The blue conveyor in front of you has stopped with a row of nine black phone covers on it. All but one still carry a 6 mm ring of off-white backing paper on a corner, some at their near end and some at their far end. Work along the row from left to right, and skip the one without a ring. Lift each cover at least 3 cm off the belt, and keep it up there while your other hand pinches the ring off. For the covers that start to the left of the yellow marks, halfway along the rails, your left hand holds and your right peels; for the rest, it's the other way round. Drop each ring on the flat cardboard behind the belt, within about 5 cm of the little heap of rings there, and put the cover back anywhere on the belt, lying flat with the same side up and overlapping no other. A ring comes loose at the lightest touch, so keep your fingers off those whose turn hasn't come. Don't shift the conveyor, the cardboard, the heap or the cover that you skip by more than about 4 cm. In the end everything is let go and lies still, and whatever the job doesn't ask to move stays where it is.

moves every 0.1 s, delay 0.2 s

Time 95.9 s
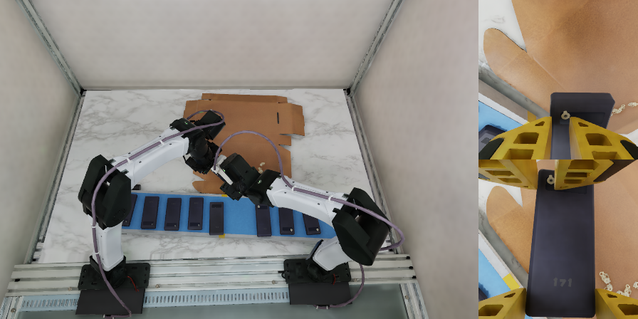C559 R505721359472580552561473574047 L488721370519597515563476574011

L497490509504498501495
R502501501 L497490509504498501500
R502501501 L498490508504498501500
R503501501 L498491507503498501500
R504503499 L499493505503499500500
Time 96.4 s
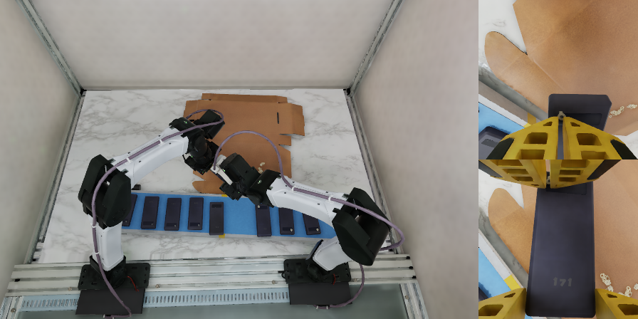C559 R504720359470580553561473574046 L487720371518597516563476574003

R504504498 L498491504502499500506
R505505498498501498490 L497488503
R505505497498501498490 L495481502
R505506497497501497490 L493476498
R507508497498503497490 L497478489498503499500
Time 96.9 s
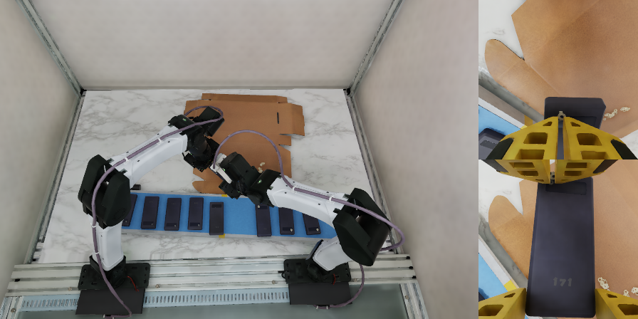C559 R503719359468579553562474574046 L485717375516596521561474575003

R508508496498504497490 L499481482496505499500
R509508485497512500490 L504486479497511501500
R512509474496520502490 L510488480500516502500
R518511460495532505490 L520489481504524504500
R528515453493542506490 L528490483508530505500
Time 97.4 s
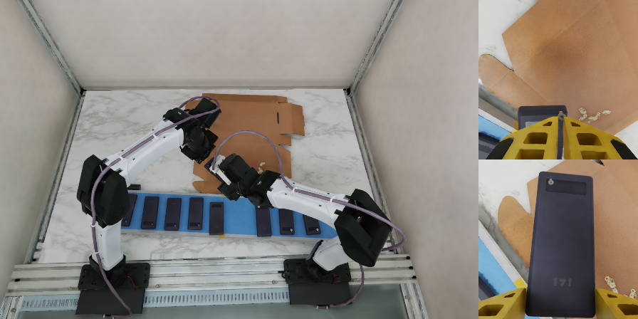C559 R501718355467579552564478573046 L484712378516595525563471572003

R536519450492549506490 L539490484512538506500
R540520450492555506490 L546491488515544506500
R543519455494555505490 L550492493518548507500
R543516461496554504490 L552494495519551508500
R538518476499545502490 L555495497521553509500
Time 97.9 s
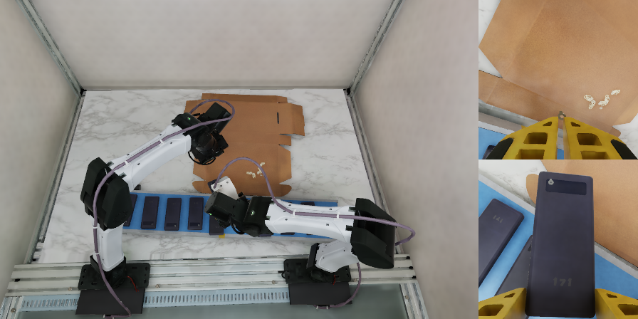C559 R502720333477582553589495546046 L493710377517593532585469542003

R532521487502537499490 L557494497522554509500
R529526499504526496490 L558492497522554508500
R525528505505517494490 L558490496522554507500
R523524509506511492490 L555496495521551506500
R521522509506507491490 L554503492519549506500
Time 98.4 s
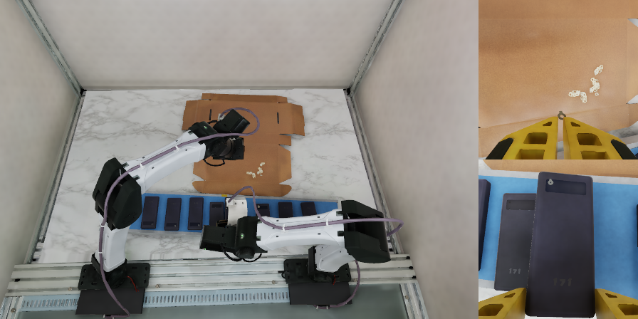C559 R506725321491585552600507505046 L510710380529586543595481474003

R518516509507505492490 L550520489515544504500
R517513509507504492490 L548534486512540503500
R518512509507503492490 L540548483508532500500
R518512509507503492490 L532559480504525499500
R518512509506503491490 L527558479501519497500
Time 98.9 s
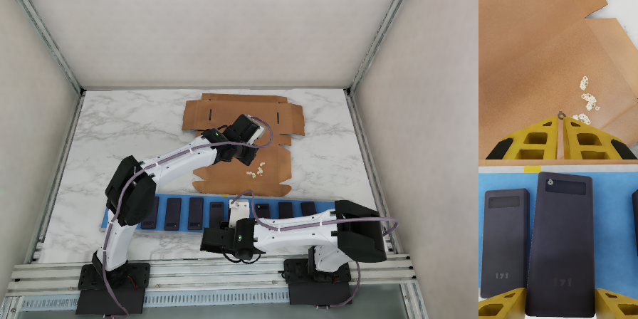C559 R507728321493585552600507502046 L521719384538580546576501436003

R518511509506503491490 L525551480500515495500
R515508508506502492490 L525533481500512494500
R512505506505502494490 L524519481499511493500
R507501505503501497490 L523507480498510493500
R505500502 L521503478497510494500
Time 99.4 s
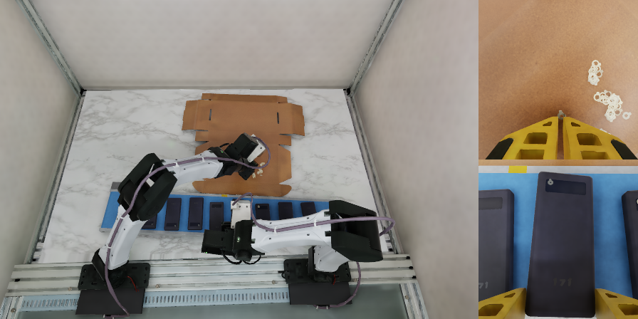C559 R510731323498583555600502500046 L522739384539580545571505430003

R504500501 L518505476496510495500
R503500500 L516507474495510496500
L516507474495509497500
L515508473495509497500
L514505477495508497500
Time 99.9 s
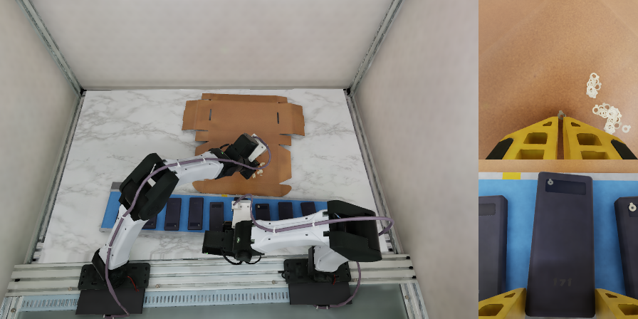C559 R511731323500582557600501500046 L524739384542578547570505429003

L510502484496506497500
L506498493498504497500
L502498498
L500497500
L499496501
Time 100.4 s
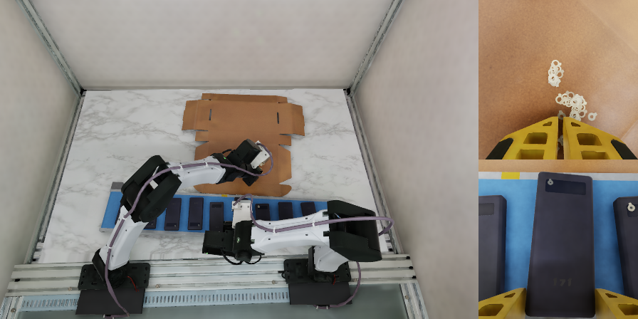C559 R512731323500582557600500500046 L528741378546579540565500424003

L499496502
L499496502
L500496502
L500496501
L500496501
L500496501
L500497501
L500497501
L500496501
L500497501
L500497501
L500497501
L500497501
L500497501
R499503500 L500497501500500500514
R499505500 L500497500500500500512
R499509500 L500497500500500500507
R497513500 L500497500
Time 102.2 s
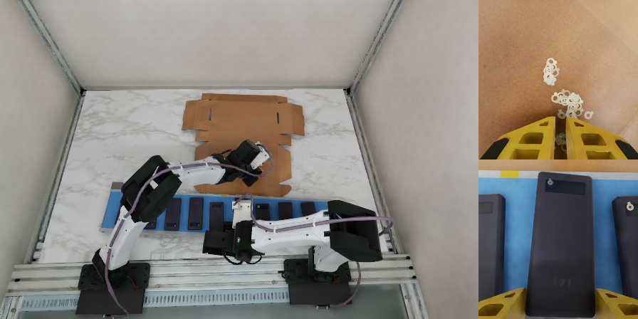C559 R512731323500582557600500500046 L528741378547579539564500423015

R495513500 L500488500
R491513501 L500480500
R491511501 L498465500499498500500
R491509501 L496452500498496500500
R492507501501500501520 L488451500495490498500
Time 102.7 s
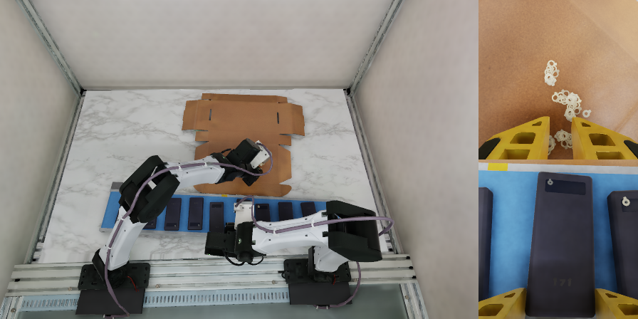C559 R514733323501582557600498500046 L528738377547579539564500423015

R492507501501500501520 L478456499491484497500
R492500501501500501517 L464475497485475497500
R492493501 L453491499481467497500
R492477501 L443500500478460496500
R492463501 L436505497475455496500
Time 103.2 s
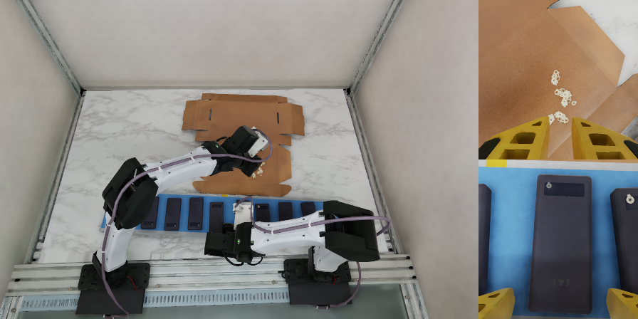C559 R513734323502582557600498500065 L523718377547578542575490435015

R503452500 L430508494472451496500
R518449499 L429507493471449495500
R540459497500499499500 L427507491470448494500
R552470496500498497500 L426508488470447494500
R552489496500498496500 L428508486470449494500
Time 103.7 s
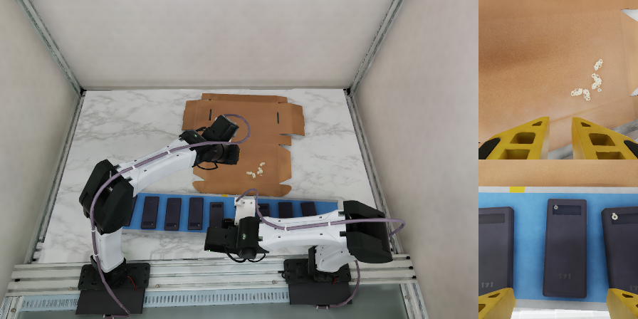C559 R514722323498582557600503500065 L503714378534584541594471481015

R550506496500498493500 L432509483469451494500
R532518497500499493500 L440509482471456494500
R516521499500499495500 L447509480472459494500
R505516500 L458507481476466495500
R498511501 L466504482479472496500
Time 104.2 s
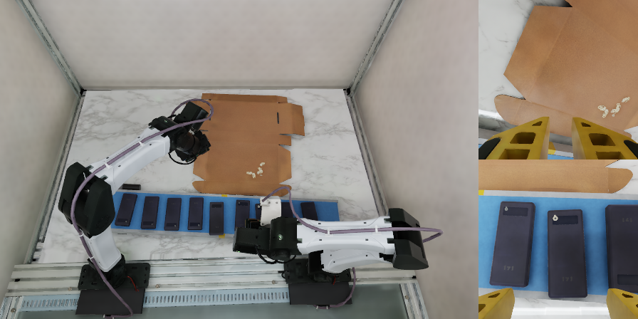C559 R530720321498582557600500502065 L478712379521592533582465545015

R493505501 L478502484484480497500
R492503501 L486500487488487498500
R493501501 L493499489491492499500
R494501501 L495499491493494499500
R495501501 L495500493494495500500
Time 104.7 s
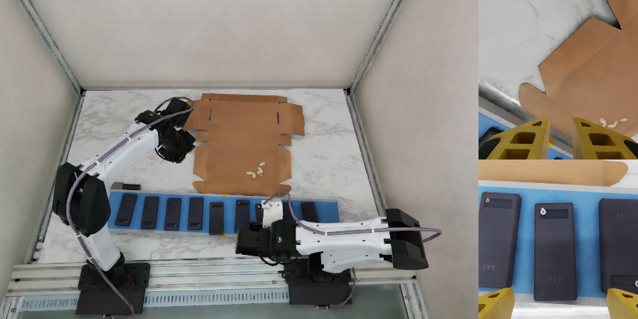C559 R532723321500582557600498503065 L468713376518596524565471570015

R495501501 L495500493494496500500
R495501501 L495500493494497500500
R497501501 L495500494494497501500
L496501494495497501500
L497503495496498501500
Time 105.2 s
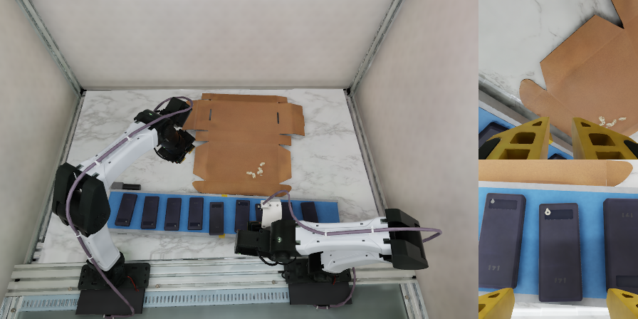C559 R531723321499582557600500503065 L467712376518596522563471572015

L498506496497499501500
L499505498
L499505500
L500504500
L500504500
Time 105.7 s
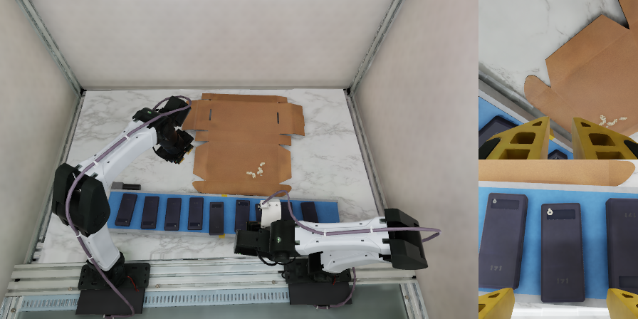C559 R531723321498582557600500503065 L467712375517596520562473574015

L500504500
L500504500
L500504500
L500504500
L500504500
L500504500
L500504500
L500504500
L500504499
L499503499
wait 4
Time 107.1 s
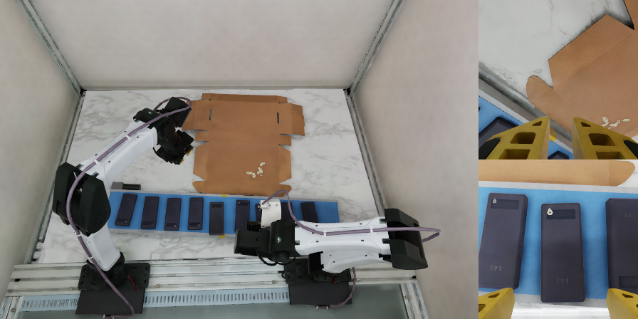C559 R531724321499582557600500503065 L466713374517597519562475574015

R500503499
R500506499
R500512498500499500500
R498515498
R495516499
R492515499501499503500
R491511499501499504500
R491507499501499504500
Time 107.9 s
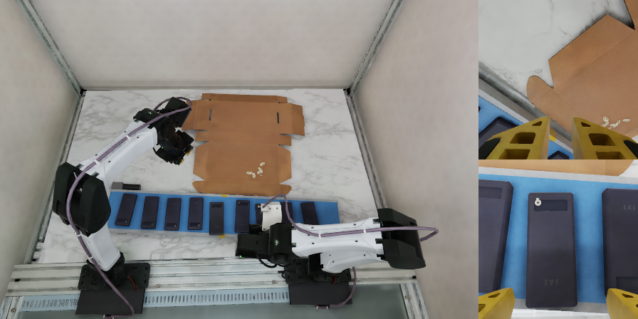C559 R533729321502582557600496503065 L466713374517597519562475574015

R492504500501500504500
R494504500501500504500
R495505500501500503500
R496505499
R495504499
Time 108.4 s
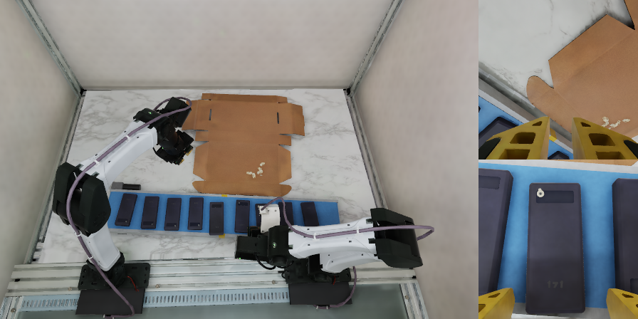C559 R532733321501582557600497504065 L466713374517597519562475575015

R495504499
R496503500501500503500
R496502500501501503500
R496501500501501503500
R495500500501501503500
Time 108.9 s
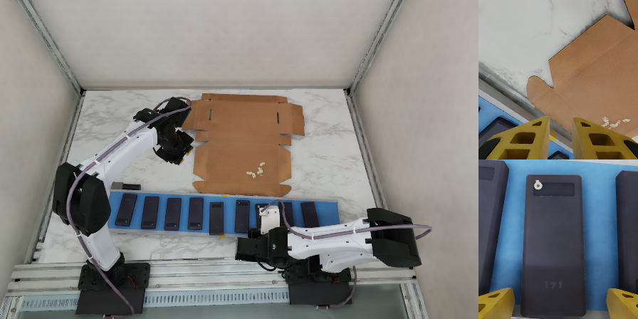C559 R533735320500582557600496505065 L466713374517597519562475575015

R495499500501501503500
R496499500
R496499500
R497499500
R498499500
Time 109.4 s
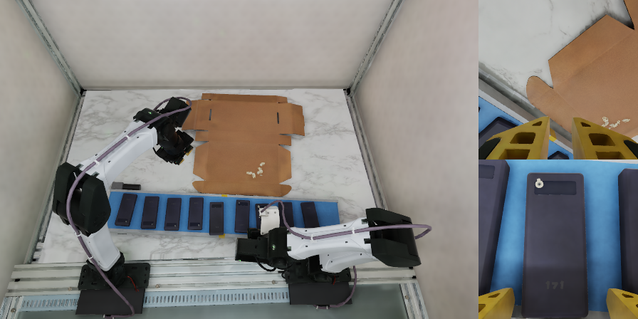C559 R532735320499582557600497505065 L466713374517597519562474574015

hold
hold
hold
R499500500499500500460
R498501500499500500460
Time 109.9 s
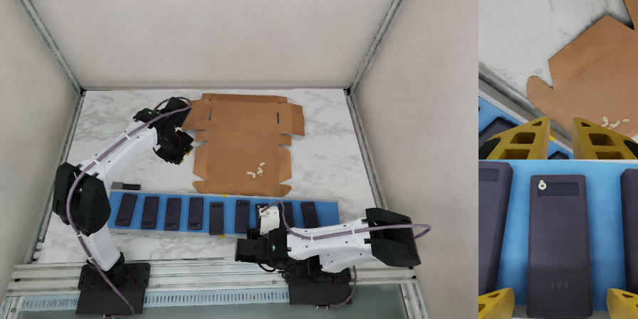C559 R531735320499582557600499504065 L466713374517597519562474574015

R498501500499500500460
R499501499499500500460
R499494499499500500460
R499487500
R498476501500499500490
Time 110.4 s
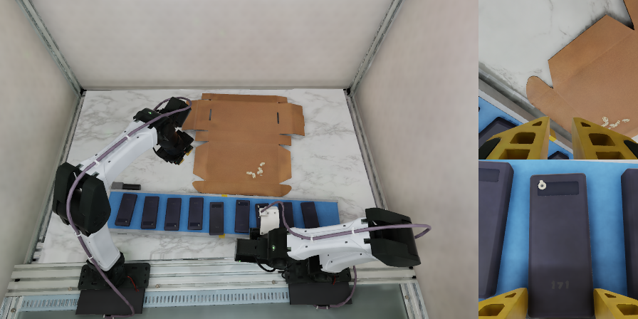C559 R531735320499582558600499504045 L466713374517597519562474574015

R497464503500497499490
R490463515501490497490 L503499499
R486468527502482492490 L506498498
R479479542504472487490 L521495493
R465483550504463487490 L536492488
R449483557505455488490 L550491485
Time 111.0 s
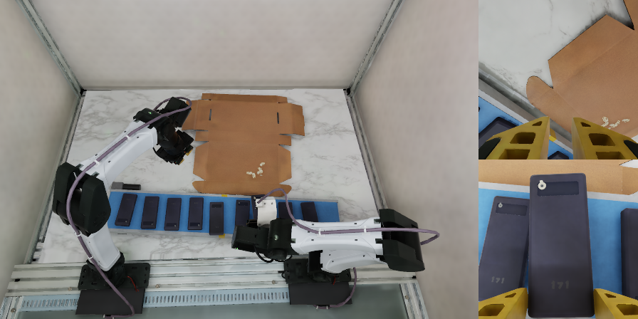C559 R529726328498581559599494512045 L467713374517597519562474575015

R438482561505449489490 L553490486
R435480559506448492490 L537498492500496501500
R435479557506449494490 L521506496499495503500
R444479544506457498490 L508511500499495503500
R452480534506465500490 L504511505500496503500
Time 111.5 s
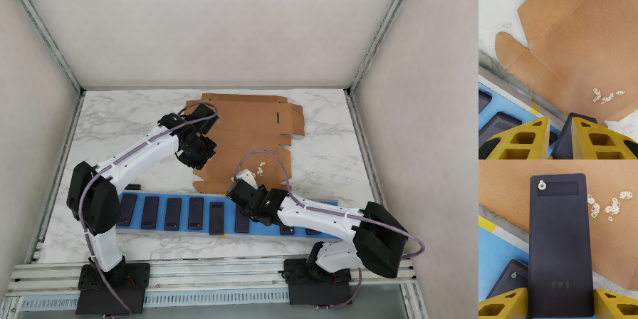C559 R517725350488583555580475554045 L486712368521596518564473572015

R464481519505476503490 L502506505501497502500
R473483512504484505490 L502504505502497502500
R479484509503490506490 L502502504502498502500
R481485508502493507490 L501502503502498502500
R482485509502495508490 L501503502501498502500
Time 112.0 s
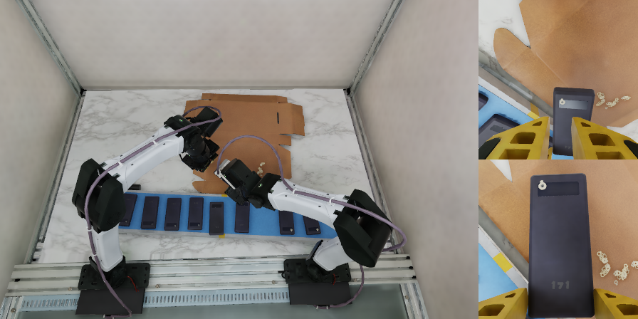C559 R510724356479583552563470572045 L486715369519597517563475574015

R483485509502496508490 L501503502
R485487508502497507490 L501503501
R489491505501498505490
R495497502 L502499500
L501498500
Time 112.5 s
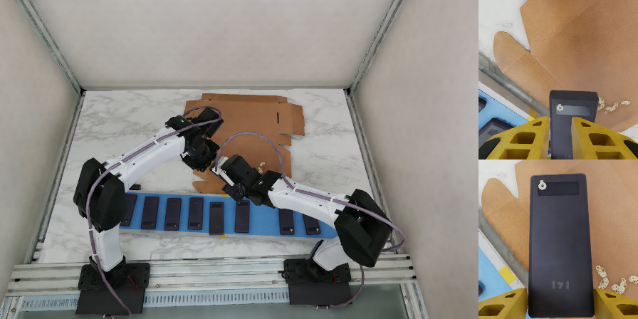C559 R506721358473580553561472574045 L486716370517597518562475575015

L501498501
L501498501
L501498501
L501498501
L501498501
L501498501
L501498501
L501498501
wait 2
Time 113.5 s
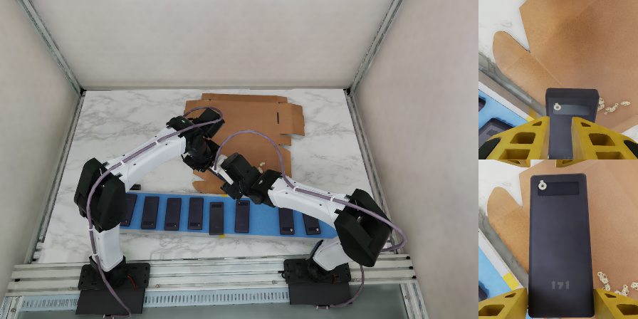C559 R505720359471580553561473575045 L486716370517597519562475575015

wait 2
L500502499
L500503498
L501506498
L501510497
L502513497
L501516496
L499517495
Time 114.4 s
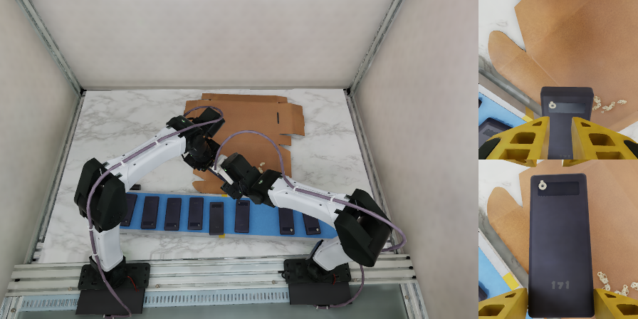C559 R505720359471580553561473575045 L487715370518596520562474574015

L498516496
L498513496
L498511496
L497510496
L497510495
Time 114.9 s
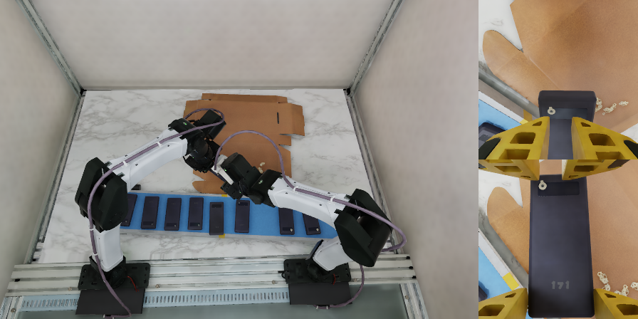C559 R505720359471580553561473575045 L488717370518596520562473574015

L497510495
L497508496
L499504498
L499502499
hold
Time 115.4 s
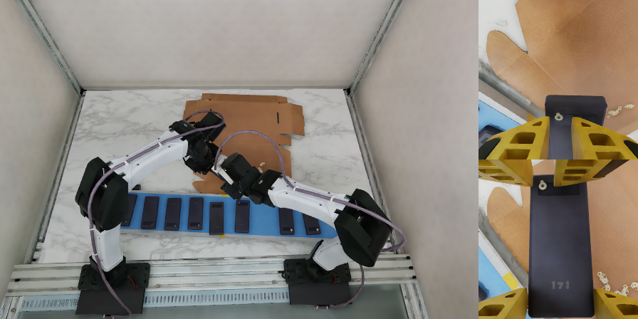C559 R505720359471580553561473575045 L487720369517597519562475575015

hold
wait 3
L500501500
L501503501
L501505501
L501506501
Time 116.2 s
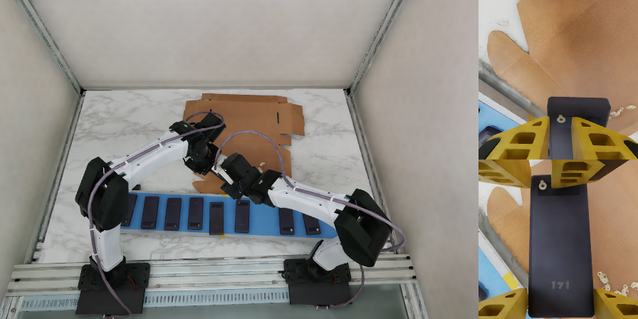C559 R505720359471580553561473575045 L487720369517597519562475575015

L501505501500500500495
L501504501500500500495
L500504501500500500495
L499504500499500501495
L499504500499500501495
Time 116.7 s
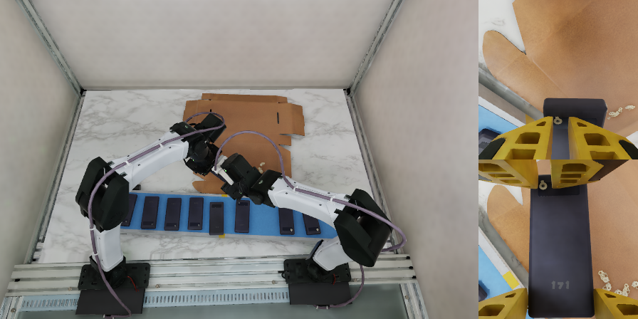C559 R505721359471580552561473575045 L488721370518596519562474574009

R498498500 L499503500
R498498500 L499502500
R498498500 L499502500
R498497500 L497496500500500500506
R498497500 L495491499
R499497500 L493481498
R499497500 L491472497
R500497499501501501490 L490467497
R502498497501502501490 L489463497
R511499485500510503490 L490467498
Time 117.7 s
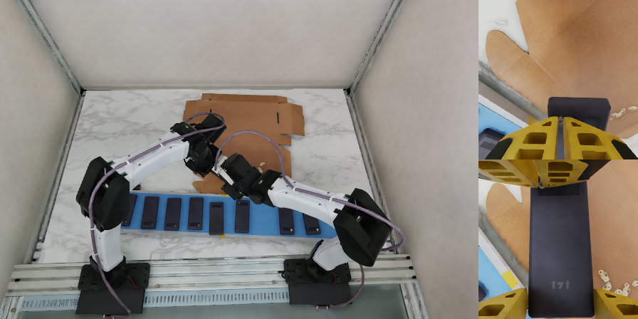C559 R505721359472581552561473575045 L487721369517597518562475575004

R520500474498518505490 L491472498
R534501458497528508490 L496473499502501498500
R545502450496537510490 L499473501503501498500
R554506444494544511490 L515473506503501497500
R560509443493549510490 L529475509503501498500
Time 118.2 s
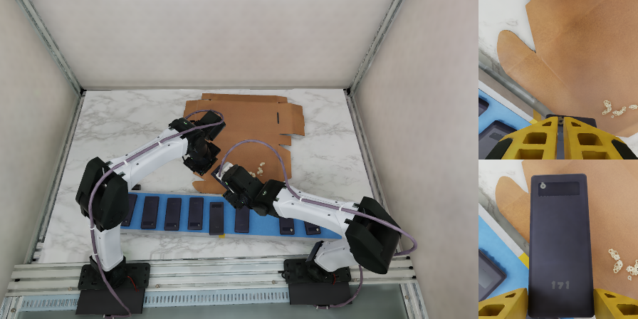C559 R510720347474580554574481564045 L486717369515597517562477575004

R562511448493549509490 L547480513
R563512452494548507490 L558489511
R558516466496541504490 L561501510
R551519477499534501490 L558509510498498502500
R541522491501525498490 L547524508498497502500
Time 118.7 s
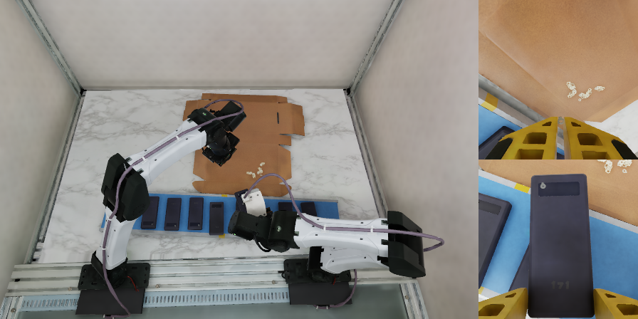C559 R522722323485583554597501526045 L507713376520596521563471572004

R531523499503516497490 L539534505497497503500
R522518504504510496490 L519542499497497504500
R516514505504506495490 L508544498498498503500
R510507505504503497490 L497538495498498502500
R509503505504502497490 L504518505504498496500
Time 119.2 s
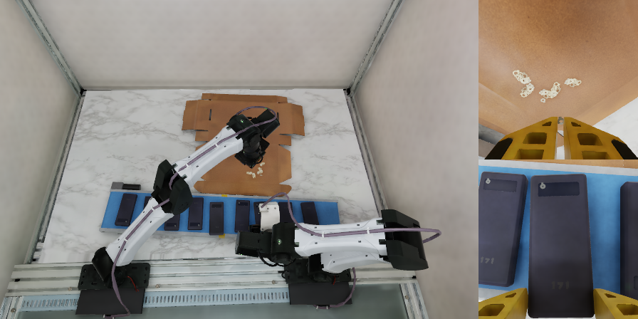C559 R530730320496584554600501506045 L524730379516597518563476574004

R510502505504502497490 L512492513508499491500
R510502505504502496490 L512486512508499492500
R510502505504501496490 L509486509506499494500
R510502505504501496490 L505486506504499496500
R509502504504501496490 L503487504503499497500
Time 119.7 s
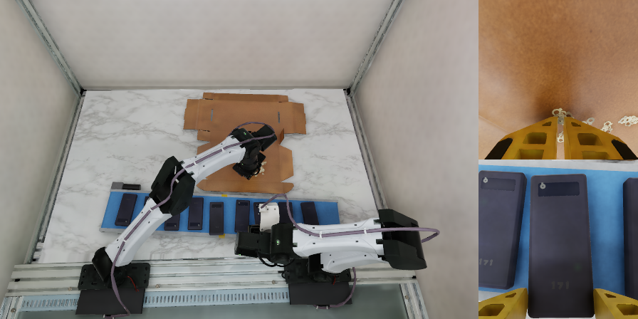C559 R530730320496584554600502505045 L523743378514598516563479575004

R507500503503501497490 L502487502502500497500
R505500502 L502487502502500498500
R504501500 L501487502
R504501499 L501487502
R503501499 L501487501
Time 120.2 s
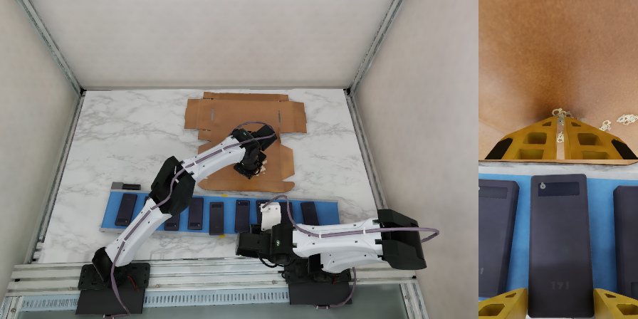C559 R532731322498582557600500504045 L523743379515597517563477575004

R503501499 L501487501
R503501499 L501488501
R503501499 L501489501
R502500499 L500492501
L500496501
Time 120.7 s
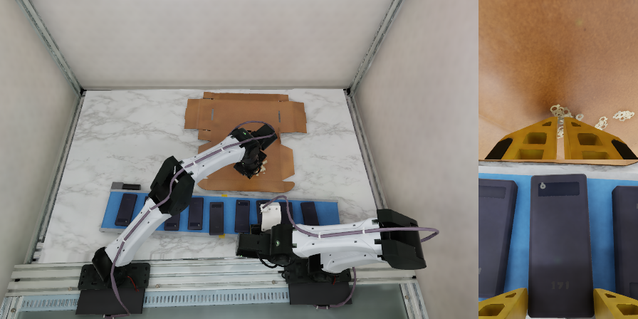C559 R532731322498582557600499504045 L524741379516597518562476574004

hold
hold
hold
hold
R499502500 L500501500500500500514
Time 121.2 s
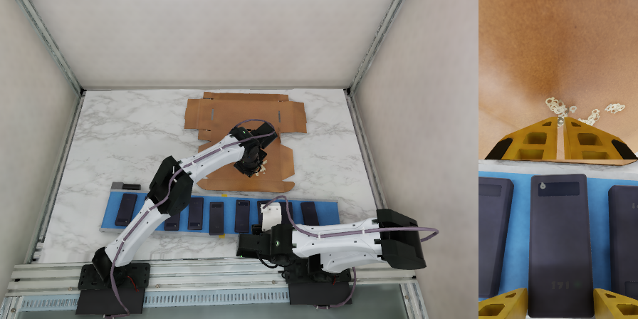C559 R533731322499582557600498504045 L524740379516597519562475574004

R498505500 L500500500500500500511
R498509500 L500500500500500500506
R497512500
R493512500500500504490 L500492500
R490509501500500506490 L500482500
